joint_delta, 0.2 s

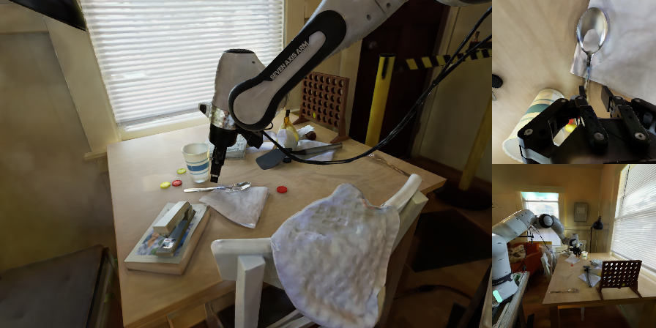R joints 28 51 -2 -84 5 151 -19, 708 346 57, 24 14 -96, -67 74 -6, 30. Camera 167 734 441, 64 -61 -47, -71 -70 -6

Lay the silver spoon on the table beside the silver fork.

R499529499532500498501501
